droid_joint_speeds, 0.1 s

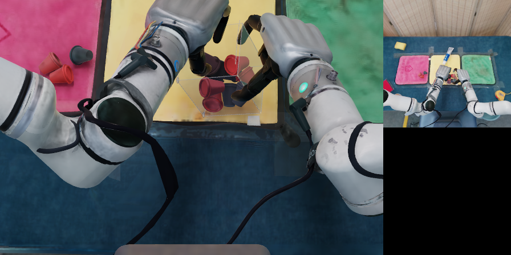R joints 58 -92 22 -105 -11 72 -41, 432 -68 111, 8 68 -73, 99 -11 0, 82, tips -13 81 140, -19 148 150, -26 80 94, -40 82 78, -56 82 70. L joints -82 -91 -21 -99 -1 68 58, 438 -25 145, -5 -40 -91, 94 -34 10, 37, tips 13 94 125, 31 125 146, 28 79 83, 42 83 73, 66 79 80. Camera -7 1 851, 43 0 -90, 0 -100 0

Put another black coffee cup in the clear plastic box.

[0.00, 0.00, 0.00, 0.00, 0.00, 0.00, 0.00, 0.32, 0.000, 0.000, 0.000, 0.000, 0.000, 0.000, 0.000, 0.000, 0.000, 0.000, 0.000, 0.000, 0.000, 0.000, 0.000, -0.02, 0.01, 0.00, 0.01, -0.01, 0.01, 0.02, 0.56, 0.000, 0.000, 0.000, 0.000, 0.000, 0.000, 0.000, 0.000, 0.000, 0.000, 0.000, 0.000, 0.000, 0.000, 0.000]
